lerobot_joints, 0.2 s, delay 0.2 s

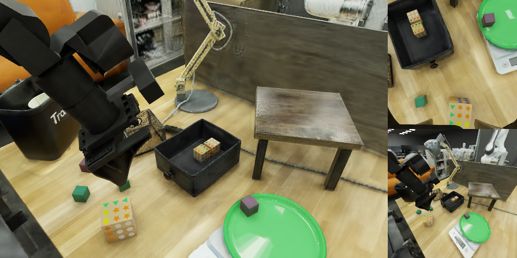R joints -16 90 55 -31 6 12, 302 -97 146, 37 -22 -90, -50 -87 1, 64. Camera 143 -405 468, 61 51 -60, 63 -78 -2
{"j1.pos": -16.4, "j2.pos": 90.0, "j3.pos": 55.1, "j4.pos": -30.6, "j5.pos": 5.8, "j6.pos": 12.2, "grip.pos": 86}

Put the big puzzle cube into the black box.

{"j1.pos": -14.7, "j2.pos": 75.8, "j3.pos": 42.8, "j4.pos": -32.4, "j5.pos": 8.8, "j6.pos": 19.4, "grip.pos": 100}
